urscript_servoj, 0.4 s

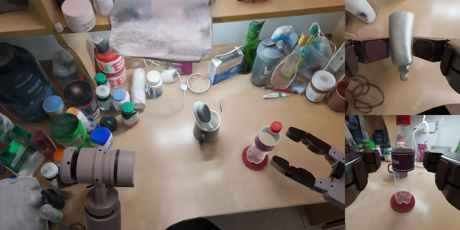R joints -30 52 65 92 -88 -132 -23, 339 -332 182, 69 72 -6, 72 -69 -3, 101. L joints 58 115 111 109 -154 136 -20, 357 236 55, 22 6 -97, 15 -99 -3, 10. Camera 71 50 991, 46 -7 -88, -15 -99 0
servoj([-0.5168, 0.9088, 1.1273, 1.6136, -1.5371, -2.3033, -0.4101]) # right
rq_move(1) # right
servoj([1.0089, 2.0090, 1.9307, 1.9096, -2.6941, 2.3744, -0.3505]) # left
rq_move(229) # left

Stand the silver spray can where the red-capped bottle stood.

servoj([0.8170, 1.9741, 2.2746, 1.8213, -2.6022, 2.3680, -0.4785]) # left
rq_move(253) # left
